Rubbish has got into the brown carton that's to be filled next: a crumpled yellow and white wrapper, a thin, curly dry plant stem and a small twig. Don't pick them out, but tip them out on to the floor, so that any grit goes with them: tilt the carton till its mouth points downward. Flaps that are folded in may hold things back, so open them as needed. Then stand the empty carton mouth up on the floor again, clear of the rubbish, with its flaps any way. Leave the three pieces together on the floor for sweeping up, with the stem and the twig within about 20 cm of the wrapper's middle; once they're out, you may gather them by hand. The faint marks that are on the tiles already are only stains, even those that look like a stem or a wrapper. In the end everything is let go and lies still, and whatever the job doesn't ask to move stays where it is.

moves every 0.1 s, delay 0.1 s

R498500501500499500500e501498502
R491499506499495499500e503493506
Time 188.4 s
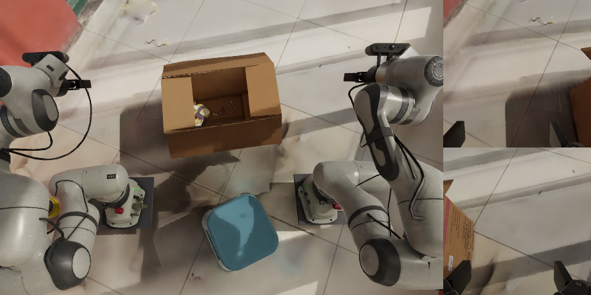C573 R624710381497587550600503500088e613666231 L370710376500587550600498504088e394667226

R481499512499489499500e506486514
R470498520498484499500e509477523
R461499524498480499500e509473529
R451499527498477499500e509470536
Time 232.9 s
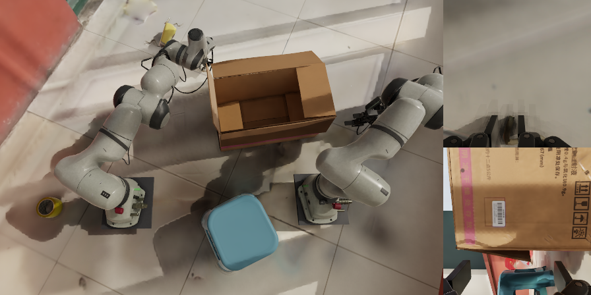C573 R652793374400500493500600500088e665699350 L472830474502598519599500490024e425725360

L499502498
L499502498
L499502498
L499503498
L499503498
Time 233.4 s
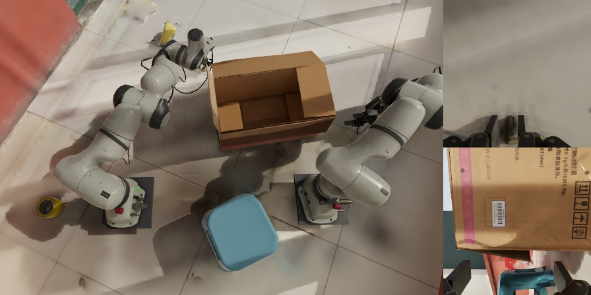C573 R652793374400500493500600500088e665699350 L472830474502598519600500490024e425724360

L500500500
hold
hold
hold
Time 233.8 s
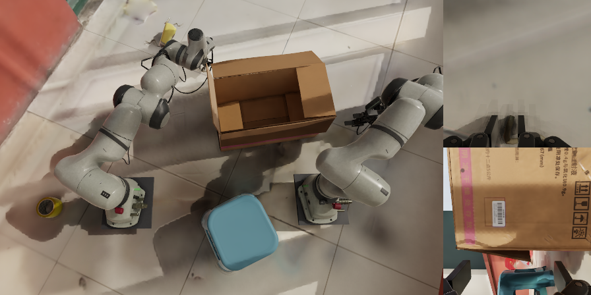C573 R652793374400500493500600500088e665699350 L472830474502598519599500490024e425724360

hold
hold
hold
hold
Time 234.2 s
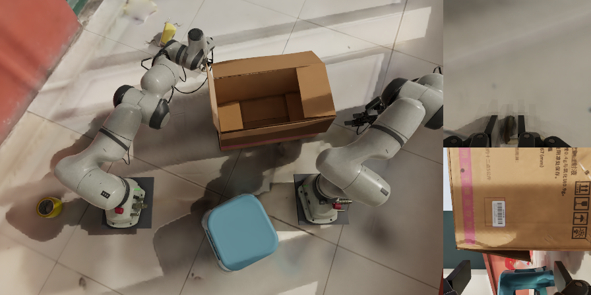C573 R652793374400500493500600500088e665699350 L472830474502598519599500490024e425724360

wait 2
L500495500500500500506
L500490500500500500506
L505489496500506500537
L510490492500511500532
L514498489500513499530
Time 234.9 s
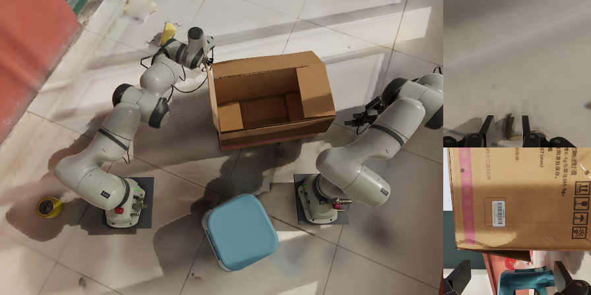C573 R652793374400500493500600500088e665699350 L474828473503598519598500482042e425721360

L512502490500513499520
L506506495500508499511
L501508499
L500508501
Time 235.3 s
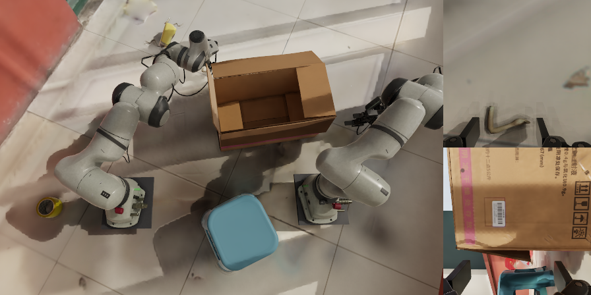C573 R652793374400500493500600500088e665699350 L477830470505598518596500471063e426720359

L502507501
L502503501
hold
hold
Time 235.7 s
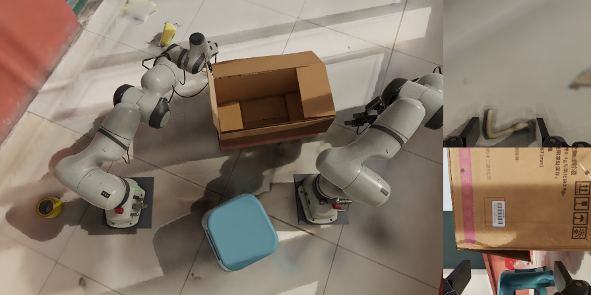C573 R652793374400500493500600500088e665699350 L477833470506598518596500471063e426722359

L501498500
L501498500500500500460
L501499500500500500460
L500499500500500500460
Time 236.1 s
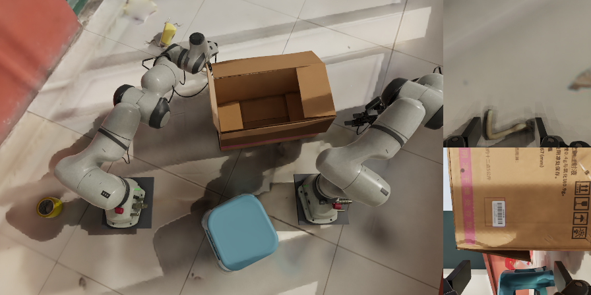C573 R652793374400500493500600500088e665699350 L477833470506598518596500471050e426723359

L500499500500500500460
L500500500500500500460
L500500500500500500460
L500500500500500500460
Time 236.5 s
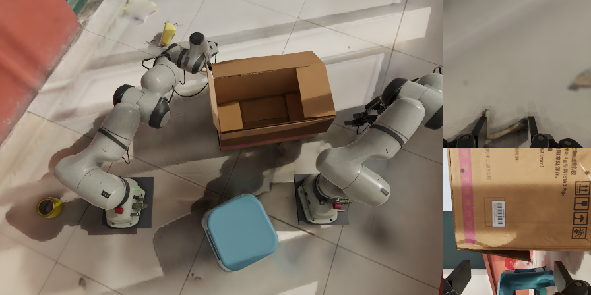C573 R652793374400500493500600500088e665699350 L477833470506598518596500471046e426722359

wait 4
L500495500
L500491500
L496485501
L491483501
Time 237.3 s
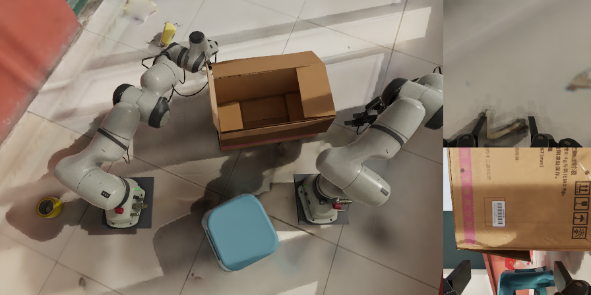C573 R652793374400500493500600500088e665699350 L477829471506598518596500471046e425719359

L488487503
L489491503
L495498501
hold
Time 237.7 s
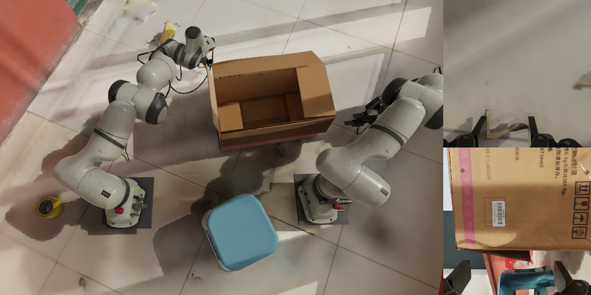C573 R652793374400500493500600500088e665699350 L473825472506598518596500471046e424715360

hold
hold
hold
L493500503
L485500506
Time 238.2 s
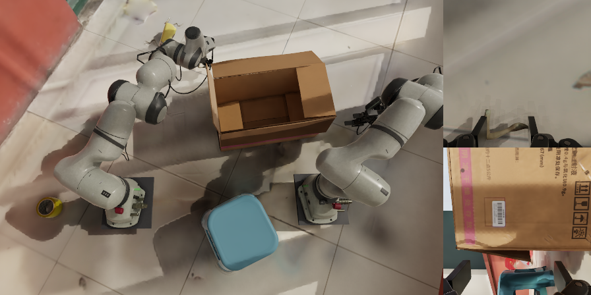C573 R652793374400500493500600500088e665699350 L473825472506598518596500471046e423714360

L470500511501498500490
L461500513502498499490
L457500514502498499490
L457500514
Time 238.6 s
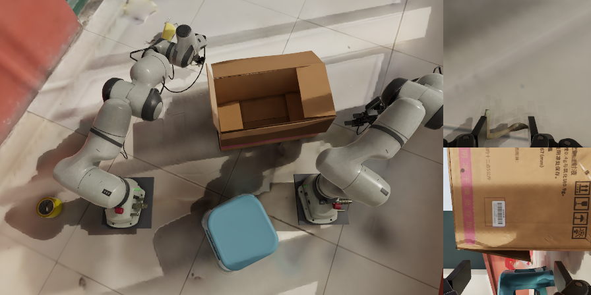C573 R652793374400500493500600500088e665699350 L457825477506598521596500474046e418712362

L460500514501499500490
L460500515502498499490
L465504513
L470508510
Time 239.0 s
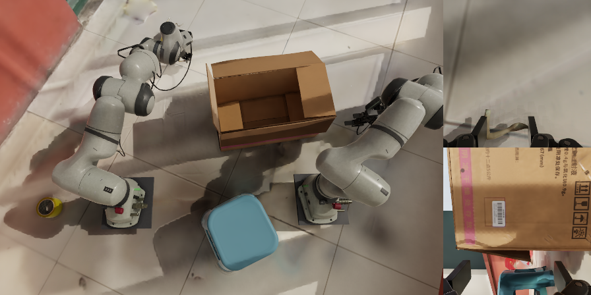C573 R652793374400500493500600500088e665699350 L440825483505597523597500476046e412712365

L483512507
L491515505
L498513503
L499508502
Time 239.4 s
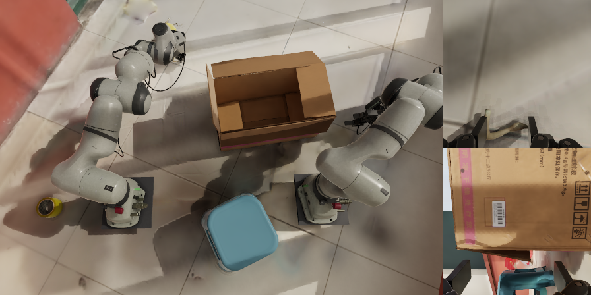C573 R652793374400500493500600500088e665699350 L435831485505597523597500476046e408715366

L500504502
L500503501
L501503501
L500502501
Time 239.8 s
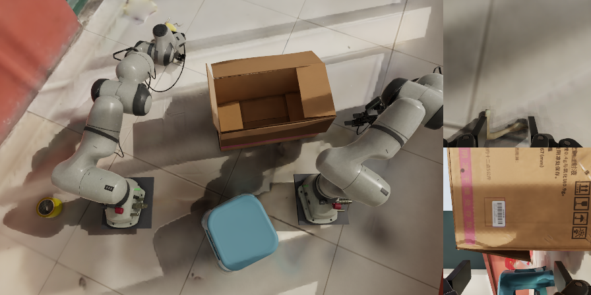C573 R652793374400500493500600500088e665699350 L435832485506597523597500476046e408717366

L500501501501500500518
L500500501501500500518
L501501500500500500518
L500500500500499500513
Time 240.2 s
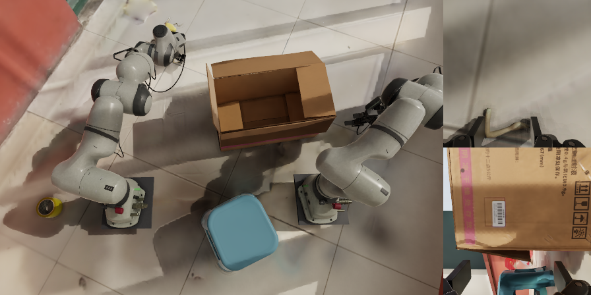C573 R652793374400500493500600500088e665699350 L435832485506597523597500476060e408717366

hold
hold
hold
hold
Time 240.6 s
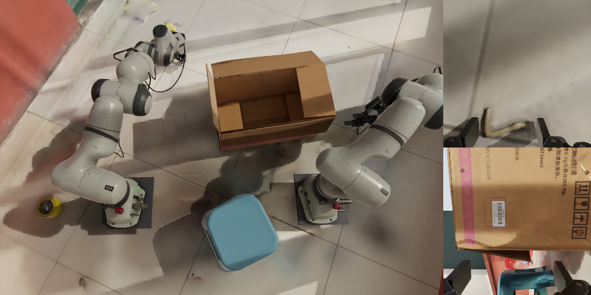C573 R652793374400500493500600500088e665699350 L435832485506597524597500476064e408716366

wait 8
L500493497
L500487495
L497470486
L493459479501501500500
L482452467504502499513
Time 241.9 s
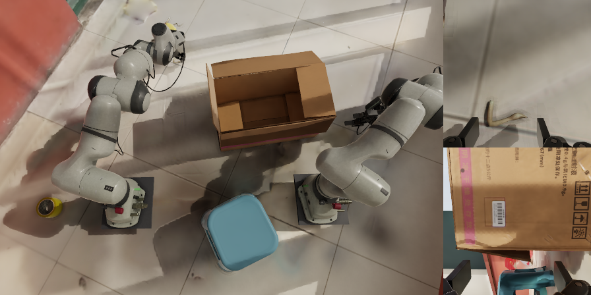C573 R652793374400500493500600500088e665699350 L434822482506597524597500476064e407703363

L473453459506502498513
L467457454507502497522
L468457456507503497512
L464461458506503498511
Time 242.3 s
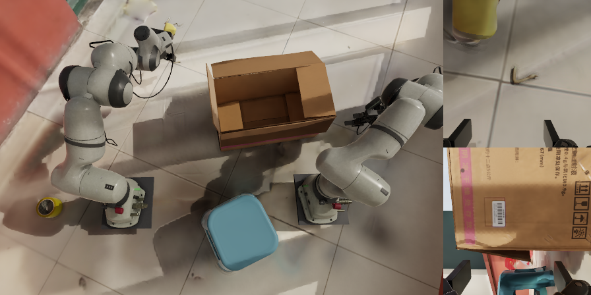C573 R652793374400500493500600500088e665699350 L421803466509594534597500474085e400676353

L459466459506503498500
L460472464505503498500
L465476468505502498500
L480484479503502499500
